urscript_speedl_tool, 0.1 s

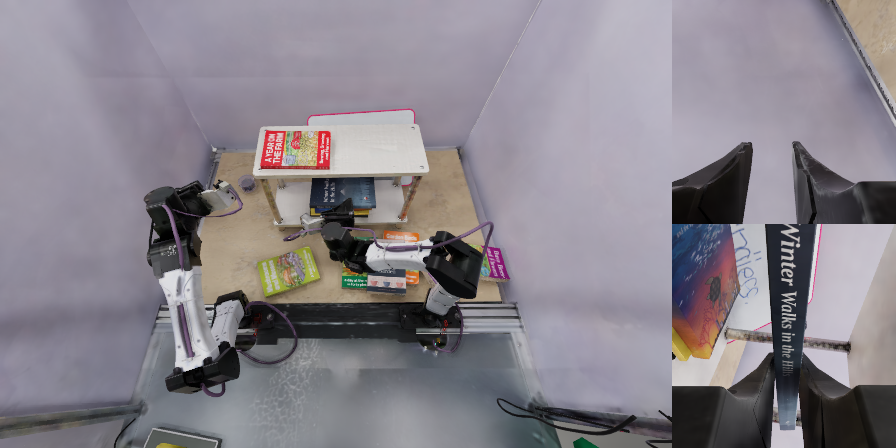R 31 729 486, -5 14 99, -3 -99 14, 15. L -409 593 424, -22 37 90, 34 90 -28, 31. Camera 952, -1 87 49, 100 1 0

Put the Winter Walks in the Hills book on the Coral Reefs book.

speedl(in_tool([-0.033, -0.034, 0.130, -0.03, -0.02, -0.04]), a=5) # right
rq_move(255) # right
speedl(in_tool([0.000, 0.000, 0.000, 0.00, 0.00, 0.00]), a=5) # left
rq_move(164) # left
